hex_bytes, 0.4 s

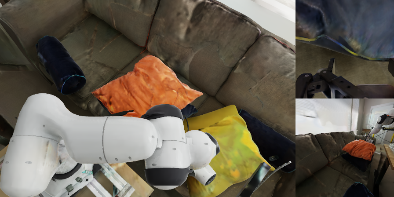R 102 1109 332, -50 47 73, 82 1 57, 87. Camera 1316, 0 89 45, 100 0 0

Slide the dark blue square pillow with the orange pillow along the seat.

82480386480080080000C
